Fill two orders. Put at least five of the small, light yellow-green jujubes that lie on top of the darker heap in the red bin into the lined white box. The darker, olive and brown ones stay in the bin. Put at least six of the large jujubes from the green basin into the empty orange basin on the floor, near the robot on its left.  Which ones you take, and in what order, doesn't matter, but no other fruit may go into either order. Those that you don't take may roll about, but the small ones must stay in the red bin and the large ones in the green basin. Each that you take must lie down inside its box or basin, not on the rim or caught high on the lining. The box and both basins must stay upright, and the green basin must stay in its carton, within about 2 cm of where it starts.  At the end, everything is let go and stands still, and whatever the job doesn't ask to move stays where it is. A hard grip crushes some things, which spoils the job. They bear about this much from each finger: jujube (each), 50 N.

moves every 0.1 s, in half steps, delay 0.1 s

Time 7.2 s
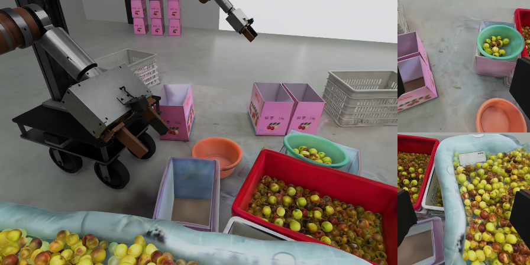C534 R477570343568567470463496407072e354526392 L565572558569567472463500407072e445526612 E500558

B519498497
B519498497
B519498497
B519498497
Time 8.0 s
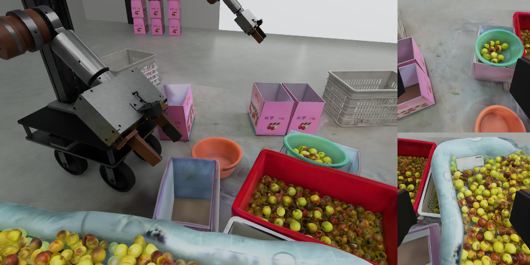C534 R484570338568567469462496408072e361526388 L574572551569567472462500407072e455526607 E500558

B519498497
B519498497
B519498497
B519498496
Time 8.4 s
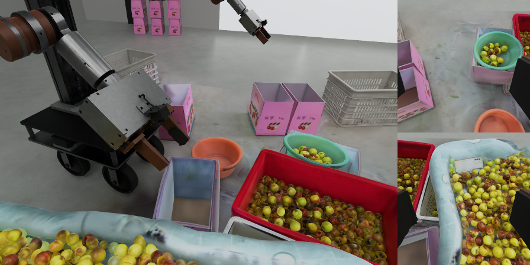C534 R487570335567567469461496408072e365526386 L579572548569567471462500408072e459526604 E500558

B519498496
B519498497
B519498497
B519498497
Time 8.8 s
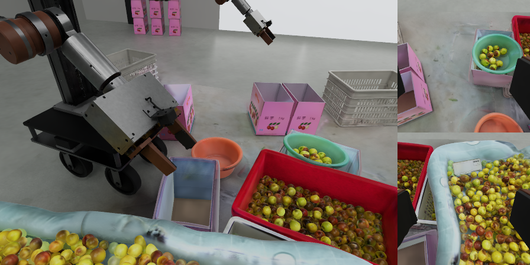C534 R490570332567567468461496408072e368526384 L583572544568567471461500408072e464526601 E500558

B519498497
B519498497
B519498497
B519498497
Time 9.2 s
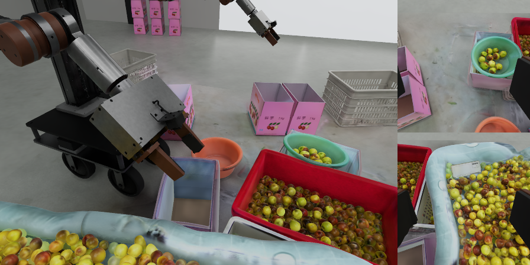C534 R493570330567567468460496408072e372526382 L587572541568567470461500408072e468526599 E500558

B519498497
B519498497
B519498497
B519498497
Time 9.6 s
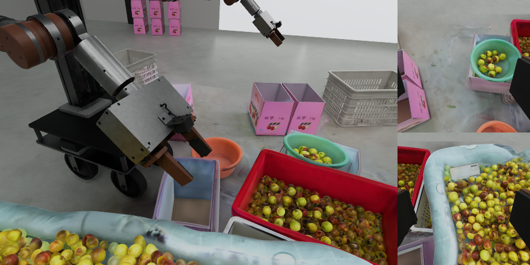C534 R497570326567567467460496408072e376526379 L592572538568567470460500408072e474526596 E500558

B519498497
B519498496
B519498497
B519498497
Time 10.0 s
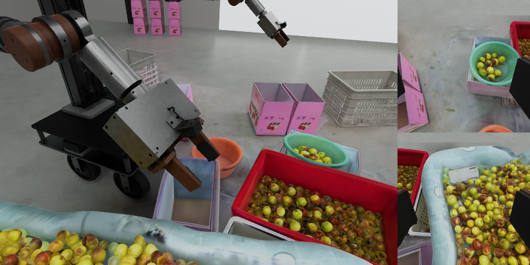C534 R500570323567567467459496409072e379526377 L597572534568567470460500409072e479526593 E500558

B519498497
B519498497
B519498497
B519498497
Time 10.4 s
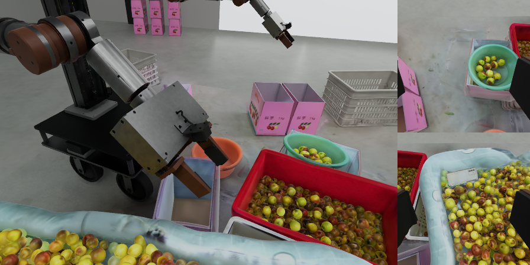C534 R504570320567567467459496409072e383526374 L601572531568567469459500409072e483526590 E500558

B519498497
B514499497
B509499498
hold
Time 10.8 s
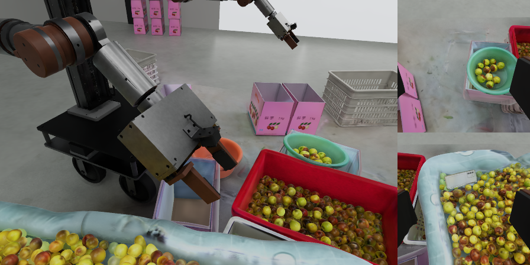C534 R507570318566567466458496409072e386526372 L605572527568567469459500409072e488526588 E500558

hold
hold
hold
R504508509501500502500 L501504497
R508516516502500504500 L501506497
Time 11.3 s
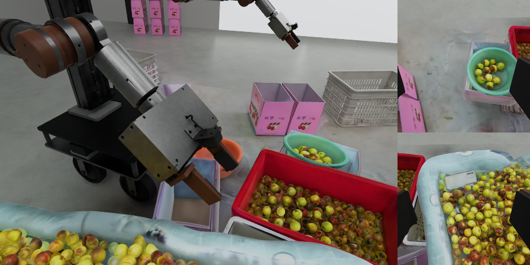C534 R507570317566567466458495409072e387526372 L606572527568567469458500409072e488526587 E500558

R512516521503500505500 L501506497
R509512514 L501504497
R509510514503500501500 L501504497500502500500
R509514518504500505500 L500508496
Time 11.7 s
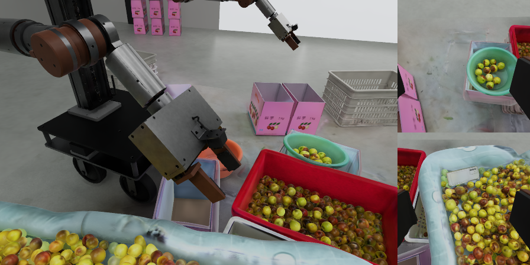C534 R509573321564569467459495409072e390526375 L606573527568567469458500409072e489526587 E500558

R509516520503500505500 L502510495502502499500
R509510514 L500506496
R509512515502500504500 L500506496
R511516519503500505500 L502510495501502502500
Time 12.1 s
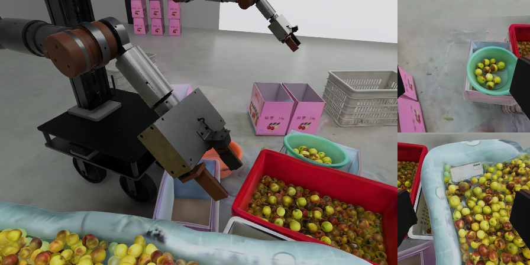C534 R510576324562572468459495409072e393527377 L606574526567567469457501410072e489526586 E500558

R512514521504500503500 L502510495
R507510514 L503506496
R507512514502500504500 L502508495500502500500
R509516518503500505500 L501510493500504500500
